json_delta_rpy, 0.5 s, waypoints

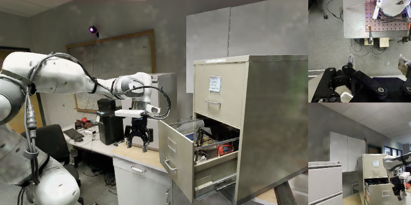R 287 -142 379, -33 -6 -94, 2 100 -7, 83. Camera -179 -551 733, 82 53 -22, 54 -84 -4

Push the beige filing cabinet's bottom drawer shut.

{"arm": {"position": {"x": 29.7, "y": -8.6, "z": 3.5}, "rotation": {"roll": -2.2, "pitch": -11.6, "yaw": -5.5}, "grip": 0.37}}
